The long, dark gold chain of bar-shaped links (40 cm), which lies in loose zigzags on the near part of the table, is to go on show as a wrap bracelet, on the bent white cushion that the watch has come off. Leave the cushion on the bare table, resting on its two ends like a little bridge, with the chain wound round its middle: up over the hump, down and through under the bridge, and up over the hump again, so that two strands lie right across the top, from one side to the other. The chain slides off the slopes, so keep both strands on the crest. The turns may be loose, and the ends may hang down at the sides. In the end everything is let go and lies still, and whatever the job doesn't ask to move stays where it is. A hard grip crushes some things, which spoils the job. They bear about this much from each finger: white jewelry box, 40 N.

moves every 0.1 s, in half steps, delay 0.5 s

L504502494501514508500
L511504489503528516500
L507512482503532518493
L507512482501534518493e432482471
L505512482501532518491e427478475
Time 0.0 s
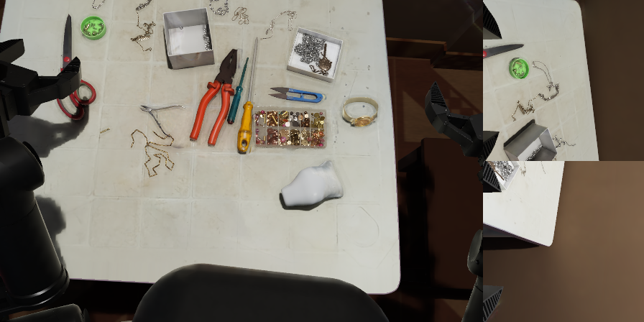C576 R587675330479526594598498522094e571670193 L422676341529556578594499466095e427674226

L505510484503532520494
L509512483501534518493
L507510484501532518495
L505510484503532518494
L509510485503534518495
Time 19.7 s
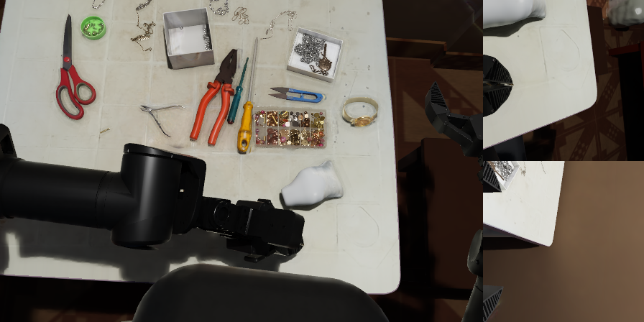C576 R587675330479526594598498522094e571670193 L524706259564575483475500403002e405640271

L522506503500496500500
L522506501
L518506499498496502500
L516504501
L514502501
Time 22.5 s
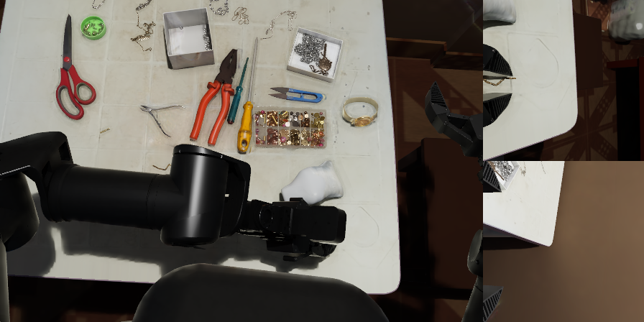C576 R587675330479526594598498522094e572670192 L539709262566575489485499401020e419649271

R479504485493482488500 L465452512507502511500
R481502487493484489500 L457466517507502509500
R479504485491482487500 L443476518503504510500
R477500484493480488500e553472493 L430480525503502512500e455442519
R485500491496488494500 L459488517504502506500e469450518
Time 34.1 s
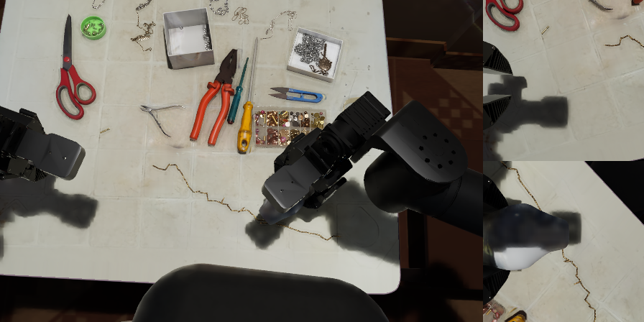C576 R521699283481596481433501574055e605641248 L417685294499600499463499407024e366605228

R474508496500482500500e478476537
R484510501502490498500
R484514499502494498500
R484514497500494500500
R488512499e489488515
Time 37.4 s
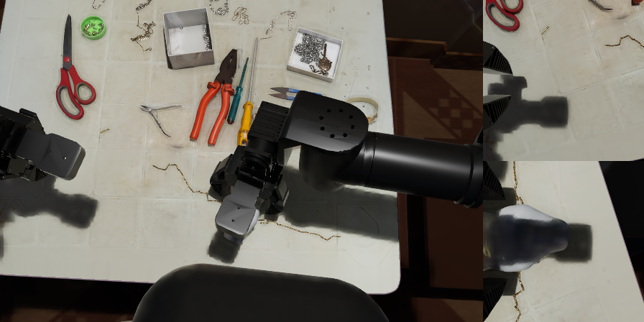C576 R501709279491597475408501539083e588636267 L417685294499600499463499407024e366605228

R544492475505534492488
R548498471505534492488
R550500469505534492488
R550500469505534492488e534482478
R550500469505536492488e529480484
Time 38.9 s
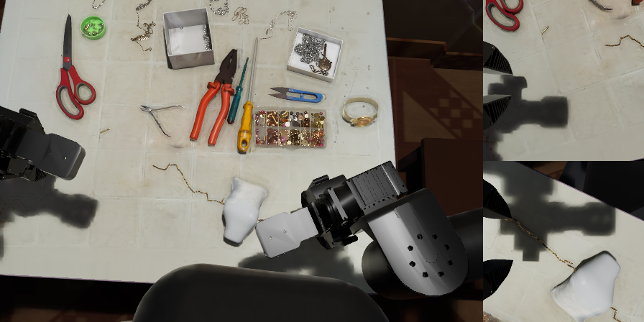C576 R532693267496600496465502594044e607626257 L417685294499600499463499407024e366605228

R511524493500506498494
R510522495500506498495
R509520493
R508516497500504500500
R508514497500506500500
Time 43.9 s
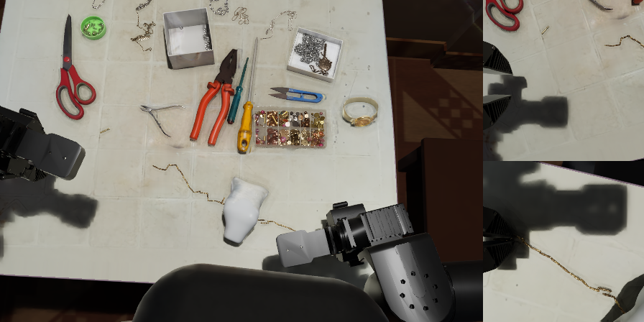C576 R542714262499600500479500598001e612639239 L417685294499600499463499407024e366605228

R502504498
R502504498
R502504498
R502504498
R502504498
R502504498
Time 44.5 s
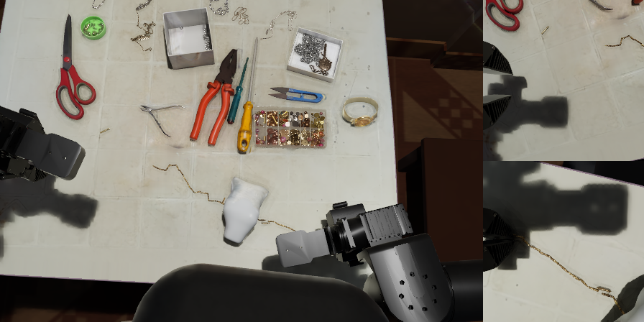C576 R542714262500600500479500598001e612639239 L417685294499600499463499407024e366605228

R502504498
R502504498
R502504498
R502504498
R502504498
R502504498
R498476504502488498500
R493450508504476498500
R483438513506468498500
R479442515506464498500
R473444516506462498500
R473442516506462498500
R469444518506462500500
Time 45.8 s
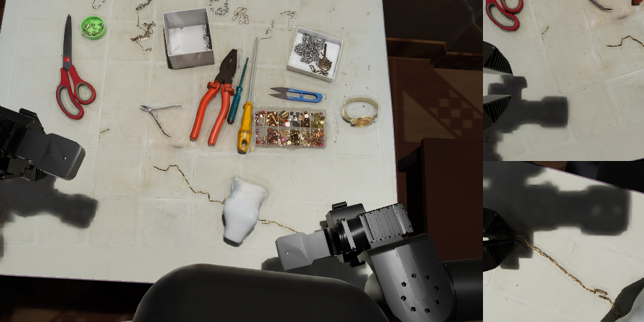C576 R542711262501600500473500596001e612638240 L417685294499600499463499407024e366605228

R467442520508462501500
R465444522508462499500e489460545
R463448522508462499500e485456551
R462452524508462499500
R461456521508462499500
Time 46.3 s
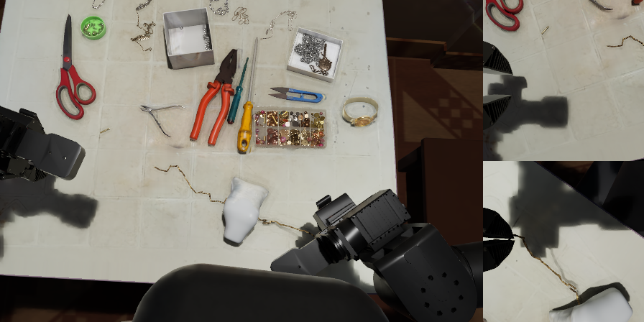C576 R536697265501600504443497582001e613630247 L417685294499600499463499407024e366605228

R458458525508462501500
R458460525508462501500
R456464527508464499500e473452544
R452468525508464499500e467448546
R452474527510462499500
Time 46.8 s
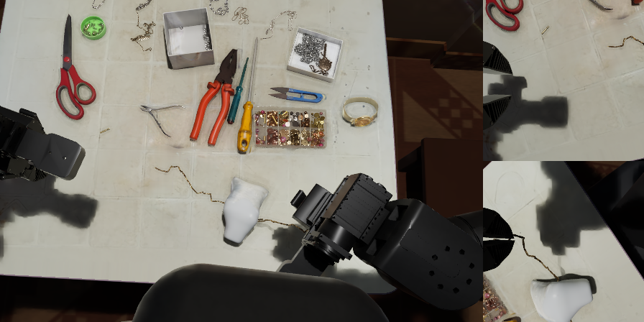C576 R527684269500600509418495557001e610621257 L417685294499600499463499407024e366605228

R450480527508462499500
R448486527506464498500
R446490529506464498500
R444496526506462498500e452466535
R444498526508462499500e450466535
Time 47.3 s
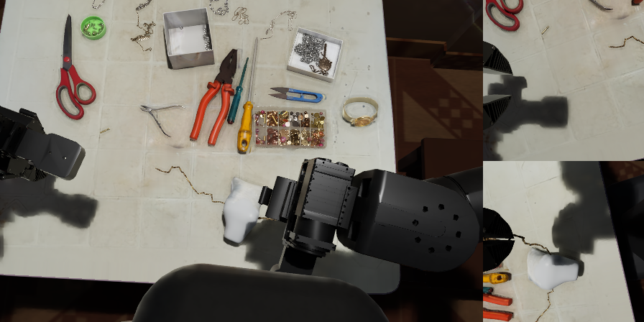C576 R516676274497599514403493525001e603612267 L417685294499600499463499407024e366605228

R448506527508464499500
R444514524506464498500
R446520523506464496500
R446524523506464496500
R455528519506468498500
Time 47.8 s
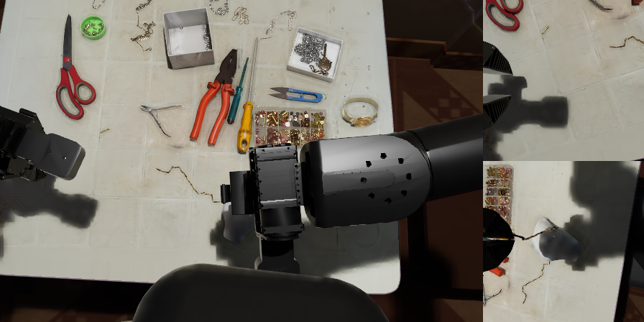C576 R501674280492598518401494489001e592606276 L417685294499600499463499407024e366605228

R463528518504474498500
R471526512502478498500
R485512509502490498500
R490510505502492498500e488514501
R486514503502488500500e486516503
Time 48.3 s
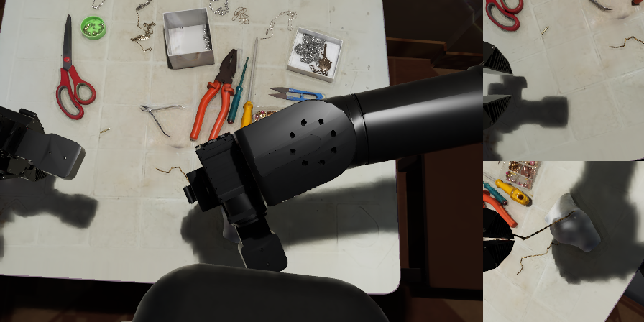C576 R487678285487597519410497456001e578603282 L417685294499600499463499407024e366605228

R484516503502490500500
R488512503502492500500
R490512501500492500500
R492512501500492500500
R490512501502492498500
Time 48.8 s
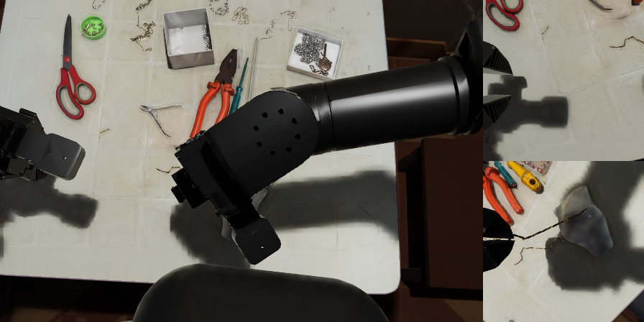C576 R482683288485597520418499443001e571604284 L417685294499600499463499407024e366605228

R492510501502492498500
R494506500e496514500
Re502514498
hold
hold
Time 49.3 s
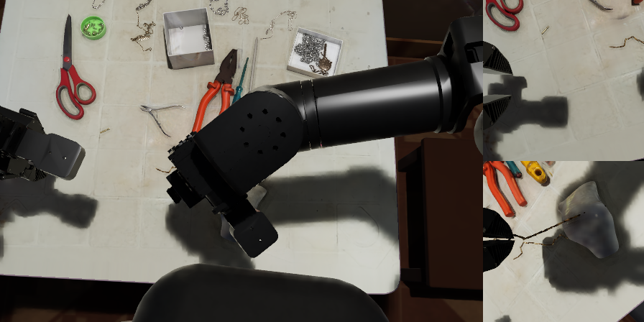C576 R479686288484597520422500437001e568605285 L417685294499600499463499407024e366605228

hold
hold
R498522504
R496546506
R498560500
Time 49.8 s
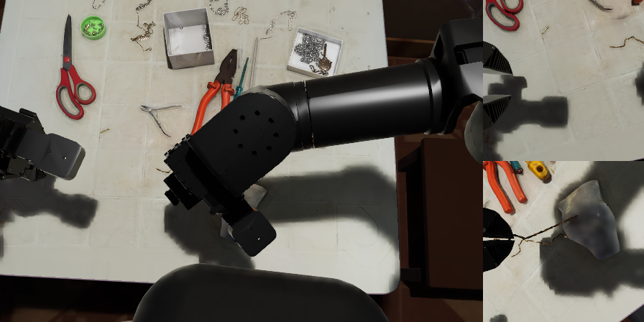C576 R478688288484597519424500435001e567607285 L417685294499600499463499407024e366605228

R500558498
R509552493e505546490
R515548489e513546487
R511528491498502500518
R502510494498500500518
R500502496498500500513
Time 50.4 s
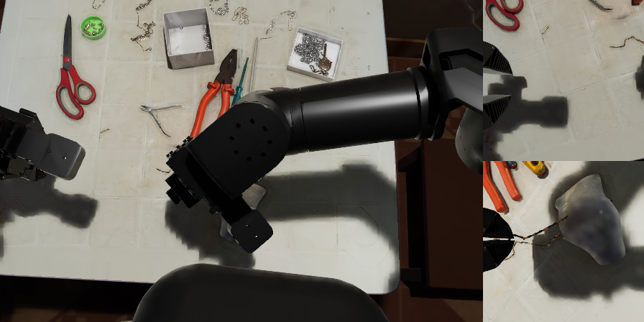C576 R477696290484597520424501435001e566611284 L417685294499600499463499407024e366605228

R500502498498500500505
hold
hold
hold
R496470500
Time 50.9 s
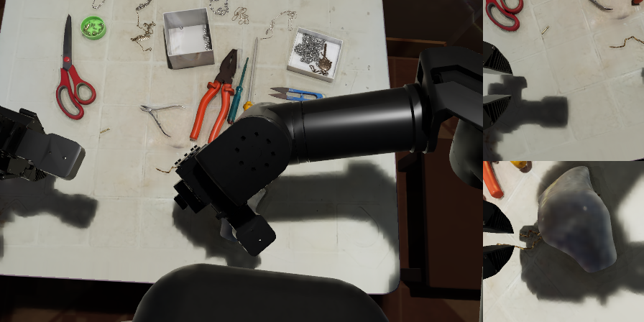C576 R479703289484597520424501435015e567618283 L417685294499600499463499407024e366605228

R494440502
R489438507
R497440508
R504432504e512478501
R503442508e512486501
R526462502502500502510
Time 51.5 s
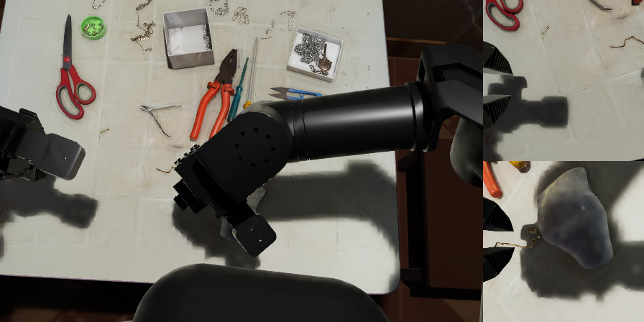C576 R479700288484597518424500435018e567617283 L417685294499600499463499407024e366605228

R556472498502500500510
R560474496502500500508
R561484494502500500513
R569494494500500500511
R571498495500500500508
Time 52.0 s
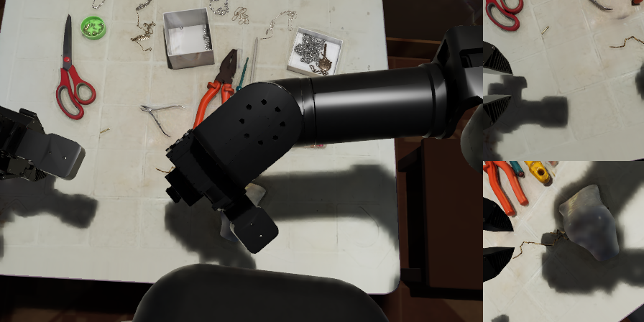C576 R480685289484597519424500435019e570611284 L417685294499600499463499407024e366605228

R571498495502500500513
R571496493502500500511e569506460
R569496492500500500507e565506458
R569500490500500502512 L528508502
R571500493500500502510 L554516504500498500500
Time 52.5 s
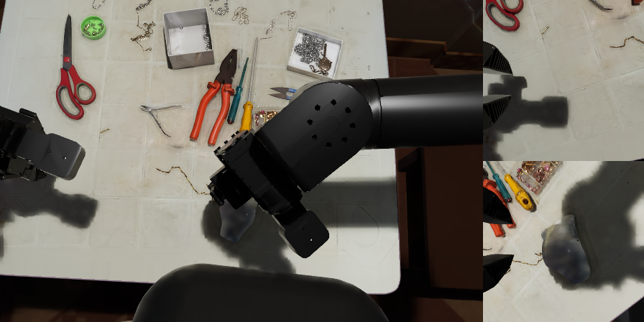C576 R496682287484597519424500435035e585608279 L417685294499600499463499407024e366605229

R571498491500502500508 L568520498498500500500
R569498492500502500513 L566522498498498500500
R571498493500500500511 L568522500
R571498495502500500508 L566520500
R569498494502500500512 L566518500498500500505
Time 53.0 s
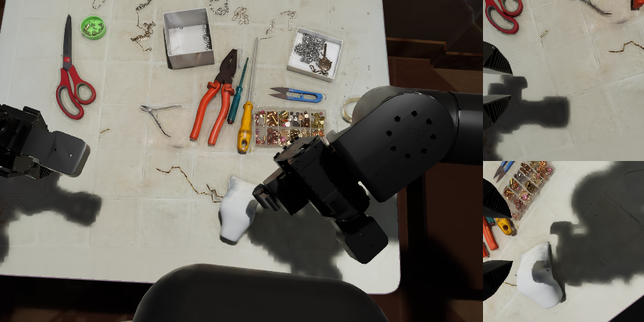C576 R514682285483597519424500435051e602608269 L420685295499600500465500406025e367604232

R571498493500500500510 L566518500498498500505
R571498493500502500507 L566518502
R571498493502502500513e535498432 L560526504500498500500e542532557
R571498493502500500511e531498432 L552534503e541540547
R565498494500500500508 L546536499
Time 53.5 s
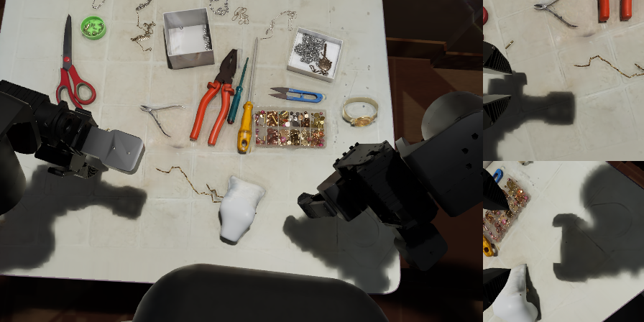C576 R532682283483597519424500435066e615606254 L437691296500600499467499406025e373603252

R540498497 L530522498
R532498498500502498510 L520520499
R534500496500500500510 L514524501500498500500
R534500498502500500508 L512524499
R528498498 L510518499
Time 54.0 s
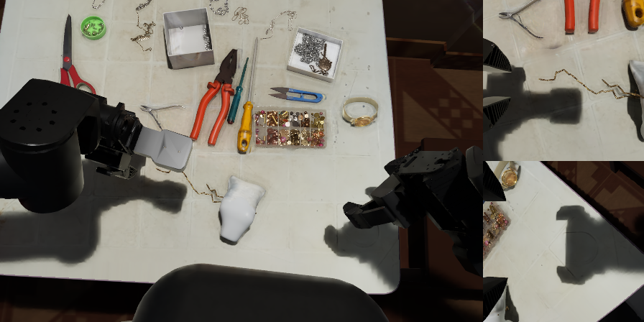C576 R550682280483597519425500434083e625604238 L452697297500600499468499405029e383608267

R522498497 L510514499
R518498499 L508512499
R514500499 L506512498
R514500499 L506510500
R514500497 L506510500
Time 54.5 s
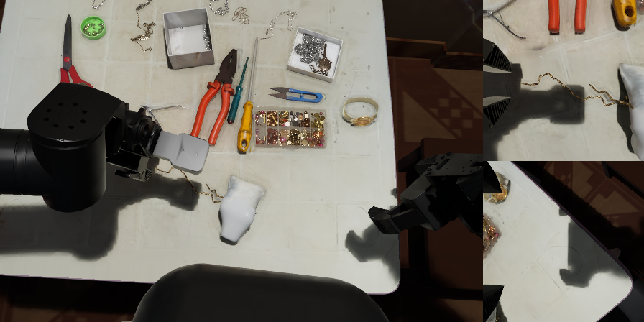C576 R559682280483597519424500435094e627602229 L457702297500600499469499405029e388612271

R514498499 L506510500
R512498499 L504508498
R506500500 L502504498
hold
hold
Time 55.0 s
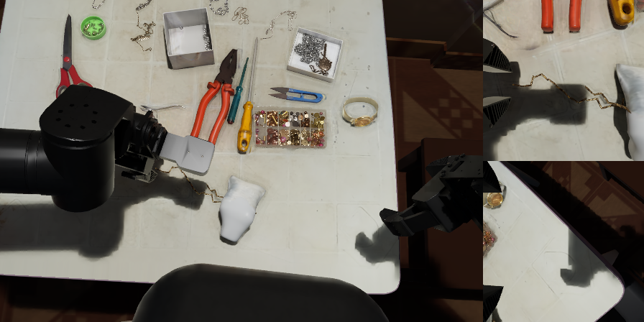C576 R563682279483597520424500435094e628601225 L458705297500600499469499405029e390614272

hold
L504512496500502500495
L508522495500504500495
L507526490500504500495
L505522490500504500495
L503518492498502500495
L502514496498502500495
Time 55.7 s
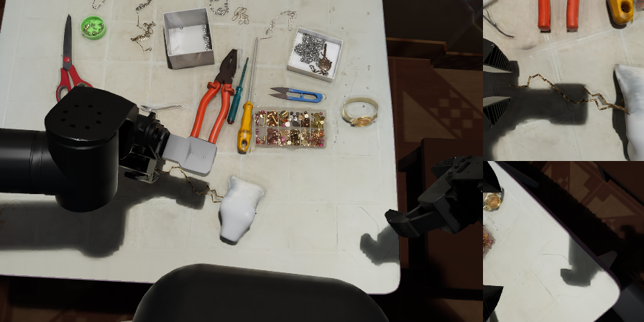C576 R565681279483597520424500435094e629600223 L459706297500600499469499405029e391615273

L500512498500502500495
L500514498500502500495
L500516498
L500512498
L500508498
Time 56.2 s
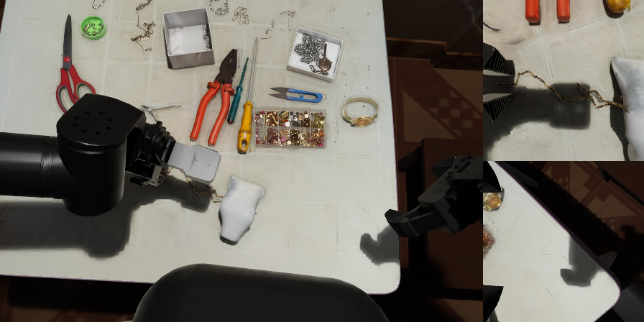C576 R565681279483597520424500435094e629600223 L460711295500600499466499406021e392617273

L498506496
L498506494
L498506494
L496506494
L496506496
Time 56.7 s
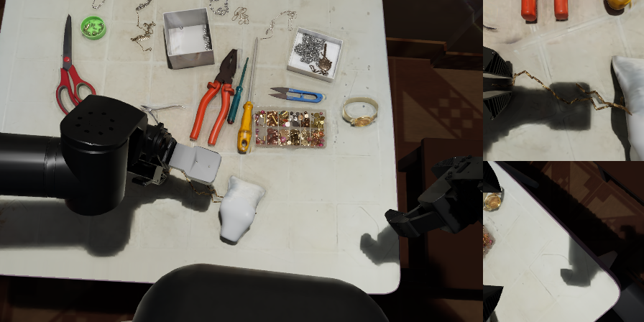C576 R565681279483597520424500435094e629600223 L461713296500600499466499406015e392618273

L498506494
L498506494
L496506494
L496506494
L496506494
L498506494
L498506494
L496504494
L496502494
L498502494500500502495
L498504494500500502495
L498504496498500500495
L498504496498500500495
L498504496498500500495
L496504496498500500495
L496504496
L496504496
L496504496
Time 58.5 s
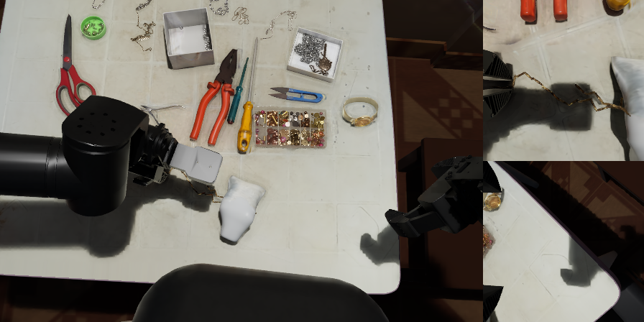C576 R565681279483597520424500435094e629600223 L461713296500600500466500406009e393618274

L496504496
L496504496500500502509
L496504496
L496504496
L496504496
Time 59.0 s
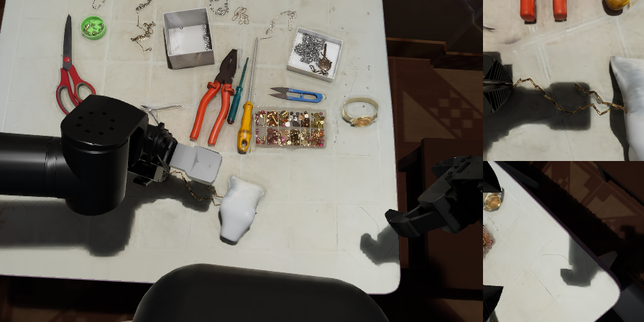C576 R565681279483597520424500435094e629600223 L461713296500600499466499406003e393618273

L496504496
L496504496
L496504496
L496504496
L496504496
L496504496
L496504496
L496504496
L496504496
L494482494500510500500
L490460493502522500500
L492454499504532498500
L494462500504536498500
L498462498504536500500
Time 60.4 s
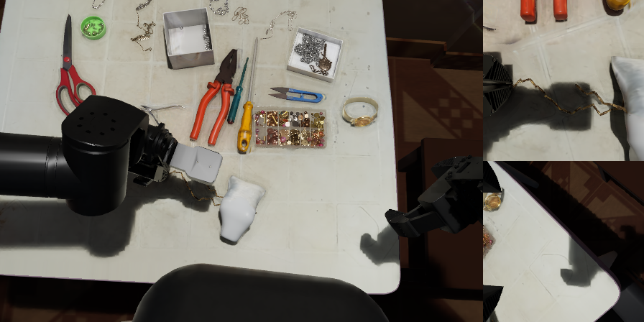C576 R565681279483597520424500435094e629600223 L461713296500600499466499406003e392618273

L504458498504538500500
L508456499504538500500
L508458499506536500500
L514456497506538498500
L516456495504538498500e489484489
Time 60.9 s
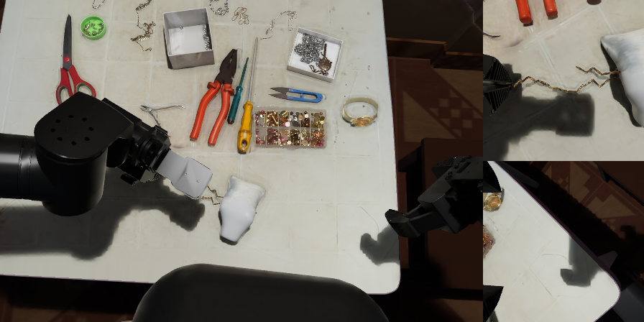C576 R565681279483597520424500435094e629600223 L460705295501600501444501417003e388609272

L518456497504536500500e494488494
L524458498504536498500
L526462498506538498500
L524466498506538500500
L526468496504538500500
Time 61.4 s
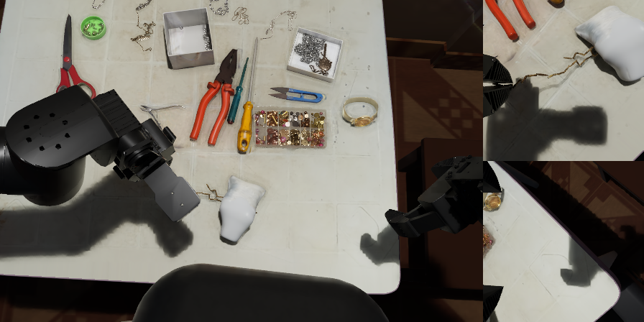C576 R565681279483597520424500435094e629600223 L463694294502600504419504441003e385601270

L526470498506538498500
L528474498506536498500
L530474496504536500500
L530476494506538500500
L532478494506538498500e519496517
